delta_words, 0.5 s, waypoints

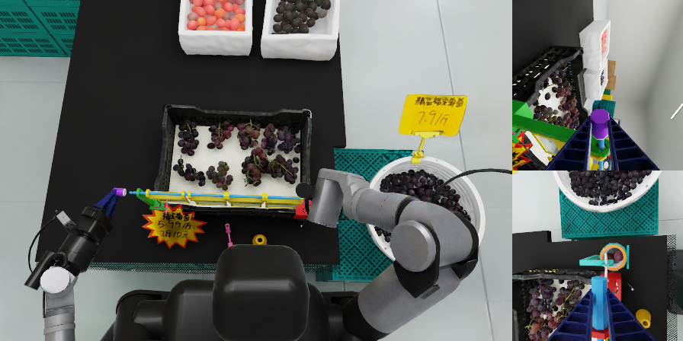R 241 1080 244, 32 93 20, -3 22 -98, 17. L -397 1089 262, 29 25 93, 0 -97 26, 21. Camera 1394, 1 96 29, 100 -2 0

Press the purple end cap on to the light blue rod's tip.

R right 0 tipaway 0 close 17 L right 11 up 2 near 1 tipaway 0 close 13
